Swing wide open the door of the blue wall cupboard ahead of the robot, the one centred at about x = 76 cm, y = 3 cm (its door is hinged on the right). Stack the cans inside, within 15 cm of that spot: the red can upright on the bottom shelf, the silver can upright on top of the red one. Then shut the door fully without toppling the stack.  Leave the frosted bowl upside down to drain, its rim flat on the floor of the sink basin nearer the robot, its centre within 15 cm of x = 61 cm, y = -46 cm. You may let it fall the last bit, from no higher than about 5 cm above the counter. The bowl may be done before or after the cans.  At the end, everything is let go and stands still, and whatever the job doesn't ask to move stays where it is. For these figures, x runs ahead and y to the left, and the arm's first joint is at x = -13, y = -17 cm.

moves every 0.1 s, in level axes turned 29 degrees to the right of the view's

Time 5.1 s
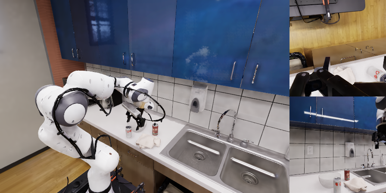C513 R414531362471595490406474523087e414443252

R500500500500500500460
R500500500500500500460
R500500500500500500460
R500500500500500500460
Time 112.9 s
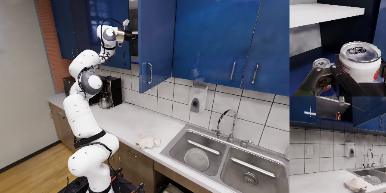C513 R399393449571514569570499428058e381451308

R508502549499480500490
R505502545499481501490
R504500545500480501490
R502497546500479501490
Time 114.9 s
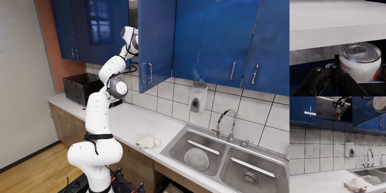C513 R407396486539516591592497461058e399462337

R494504498
R494504498
R495504498
R495504498
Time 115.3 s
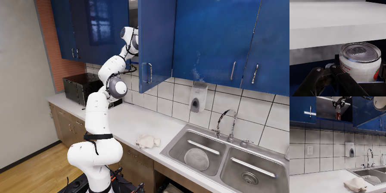C513 R407396486538515591592497462058e399461336

R495504498
R495504498
R495504498
R499504499
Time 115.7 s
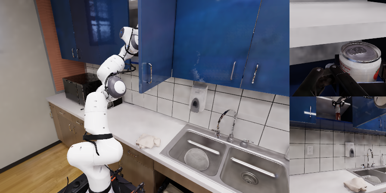C513 R405396485537515591593498462058e398460334

R503504500
R505504502
R505504502
R504504502
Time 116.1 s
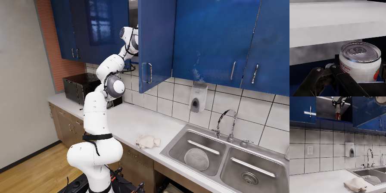C513 R405396485537515592593499463058e397459332

R502503502
R501503502
R500504502
R500503502
R500503502500501500518
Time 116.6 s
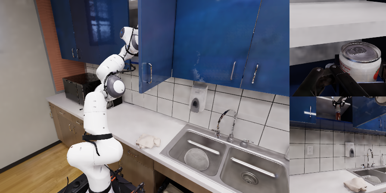C513 R405396485537515592593499463058e397459332

R500503502500501500518
R500503502500501500518
R500502501500501499512
R499497499
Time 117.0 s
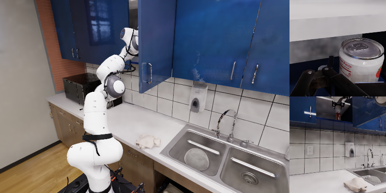C513 R406398486537516591593499462076e397459333

R499495498
R499494498
R498495498
R498496499
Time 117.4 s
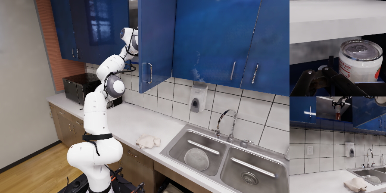C513 R406397485538515591592499462076e397459333

R499498499
hold
hold
R494501486500504500508
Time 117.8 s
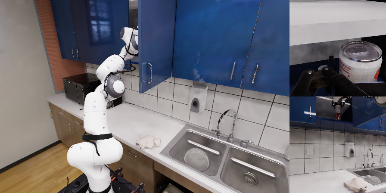C513 R406396485539514591592498461077e396458332

R489501472500507500508
R485503466499508501506
R487510459499511502500
R495514455500515503500
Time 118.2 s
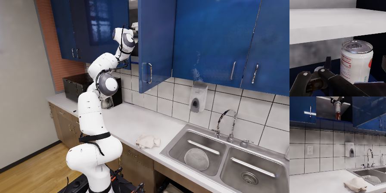C513 R401393475550509586587498450084e390455324

R501518465500512503500
R503522467501514502500
R507524468502516501500
R508525462501517502500
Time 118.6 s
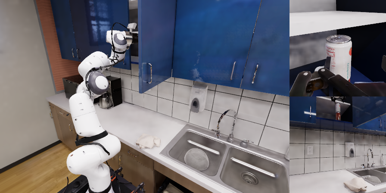C513 R400393465562505578578500438084e384452315

R505524458499516504500
R503522459498514505500e482497472
R503520471497510504500e487499480
R504519477495506505485
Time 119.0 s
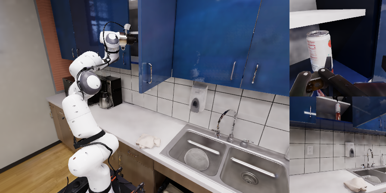C513 R401396450574506567567504426082e379450306

R504520482494504506485
R504520483493502507487
R502520486492500508500
R501522490492499508500
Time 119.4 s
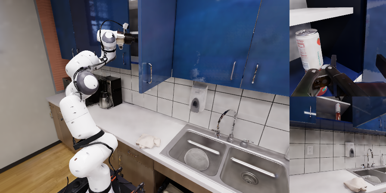C513 R401396444577509563563505422068e378450303

R501522494492498508500
R501522496492497507500
R500522497492497506500
R500522497491497506500
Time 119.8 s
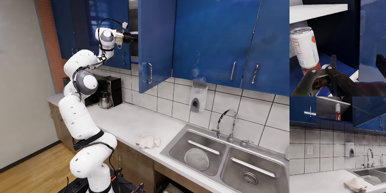C513 R402396440578514562561507421068e379449300

R499522498491497506500
R499521501492497505500
R499519503492496504500
R499518505493496503500
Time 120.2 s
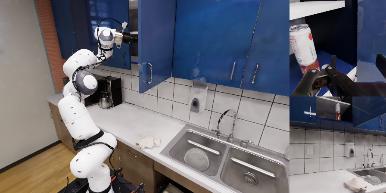C513 R402397438578516561561508421068e380448300

R499517506493496503500
R499518506493496502500
R499518506493496502500
R499515505494496502500
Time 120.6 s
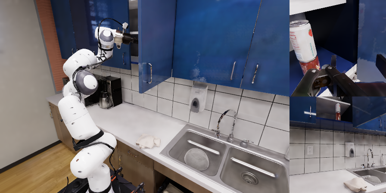C513 R401399439577519561561506421068e380448299

R500510504495497501500
R500505503497498501500
R500501502
hold
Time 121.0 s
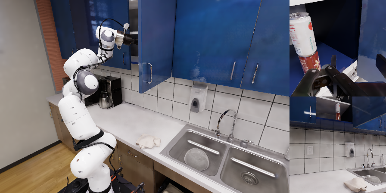C513 R402402439575523562563504423068e381447299

R498499501
R498499501
R498499501
R499498500
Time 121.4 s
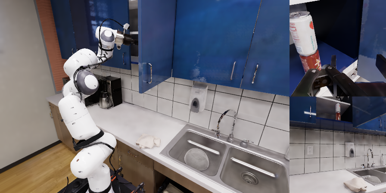C513 R401402440575523563564504423068e381447299

R500498500
R501497500
R501497500
R501497500
R501498500
hold
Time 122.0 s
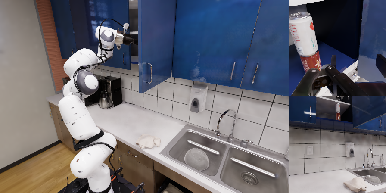C513 R401402440575523563564504423068e381447299

hold
hold
hold
R499502485497501505488
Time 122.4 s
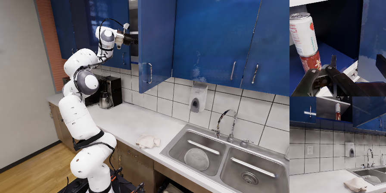C513 R401401440575523562563504423067e381447299

R498504470493501510488
R497505463491501512491
R497506456489499515489
R498507453488498516489
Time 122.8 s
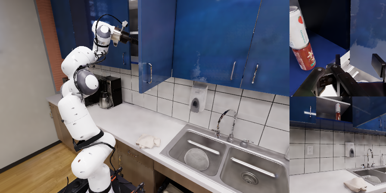C513 R401402429573535558560506421053e383446296

R499508456489498516489
R500509455490497517484
R501509454491497517489
R502509452491496517492
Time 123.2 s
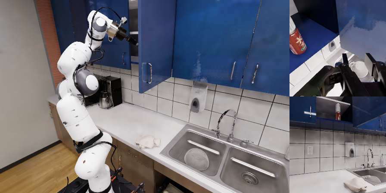C513 R401403415566551555560509420034e388443290

R503508451493496517492
R504508451495496517492
R506508450497496517492
R506507462498498511500
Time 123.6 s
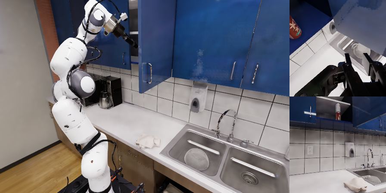C513 R401404402552565556561517423026e391442282

R509506459500499510494
R511507457501499511494
R515507450503498513495
R514505460503498510500
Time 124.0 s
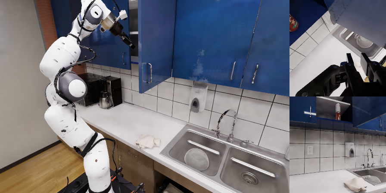C513 R402404393543570557561524424020e391442273

R515504459504498511495
R515505459505497512495
R518505455507497514500
R516504465506497511500
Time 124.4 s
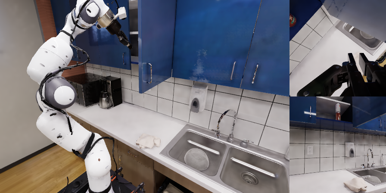C513 R405404379532573561558535427015e390444261

R516504463507497511495e506513454
R516505462507497513495
R517505457508496515500
R515504467507497512500
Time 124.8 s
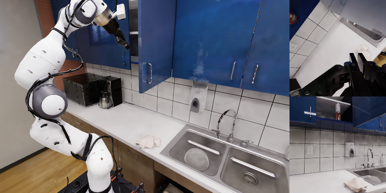C513 R408403368523573565555545430010e392447251

R516504465507496513495
R516505464508496514495
R518505459508495517500
R516505468507496513500
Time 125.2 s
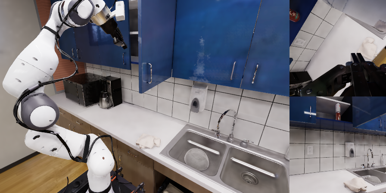C513 R411402357512571570550556434005e393451242

R520507467507496514500
R523509466507496515500
R526509465507496517490
R532510465508495519495e521523462
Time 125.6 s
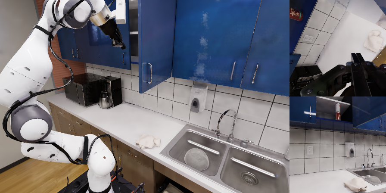C513 R416402348502567574544566439002e396455234

R536512466509495520500e524524462
R537514471509495519500
R541515477509496519500
R544515483509496519500
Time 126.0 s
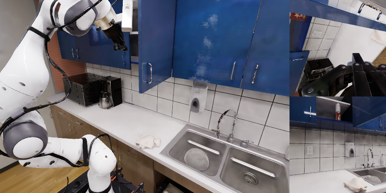C513 R426404338490561578533576445000e400460227

R547515487509496519500
R535513493508496515500
R536511504507495512500
R538510513506494511500
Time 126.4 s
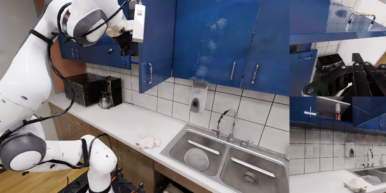C513 R437406334481555581524583450000e405463223

R544509519505493511500
R542508531504492510500
R537506542503492508500e541485513
R530504549502493506500e539482518
